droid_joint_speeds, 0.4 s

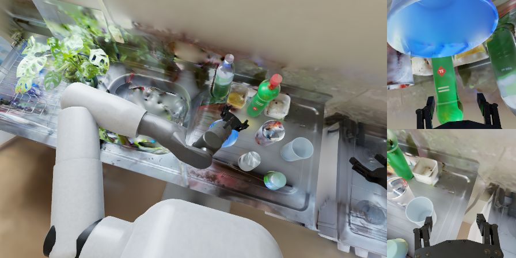R joints -25 42 57 -117 15 55 69, 365 -434 366, 76 32 -56, 39 -92 0, 72. L joints -85 30 102 -120 69 -11 -67, 438 -46 285, 72 -33 -61, 48 87 10, 71. Camera 141 38 923, 30 8 -95, 27 -96 0

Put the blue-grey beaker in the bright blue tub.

[0.00, 0.00, 0.00, 0.00, 0.00, 0.00, 0.00, 0.00, -0.40, 0.74, 0.67, 0.11, -0.70, 0.75, -0.03, 0.00]
